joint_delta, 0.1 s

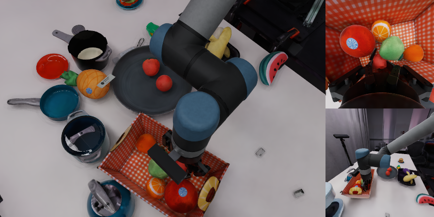R joints -175 -44 79 -126 -90 2, 714 199 45, 2 -1 -100, 5 -100 1, 40. Camera 884 314 753, -29 -34 -89, -75 66 0

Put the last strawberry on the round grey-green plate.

R503488498512500503460
